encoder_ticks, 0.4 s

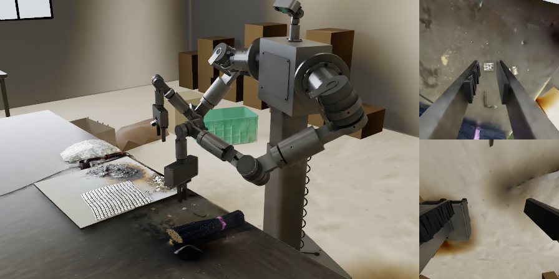R joints 120 -59 -70 -101 11 139 -8, 414 -540 70, -1 -1 -100, 2 -100 1, 96. L joints 35 95 -33 -57 -39 102 -9, 489 104 20, 0 -1 -100, -84 -55 0, 21. Camera 944 1675 877, -32 -88 -34, -94 34 0
3413,1374,1246,894,2172,3627,1952,96,2443,3124,1676,1399,1604,3204,1951,21

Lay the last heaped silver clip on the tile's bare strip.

3413,1374,1246,894,2172,3627,1952,96,2454,3121,1683,1404,1609,3191,1956,21
